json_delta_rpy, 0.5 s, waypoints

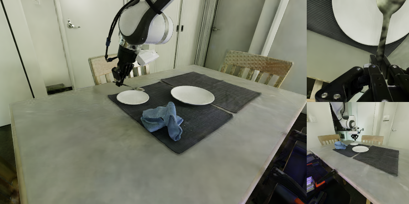R 781 186 66, 29 13 -95, -42 91 0, 13. Camera 214 506 320, 65 -60 -47, -66 -75 6

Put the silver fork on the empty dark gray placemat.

{"arm": {"position": {"x": -53.5, "y": -215.8, "z": 6.3}, "rotation": {"roll": 0.1, "pitch": 0.9, "yaw": -9.5}, "grip": 0.01}}
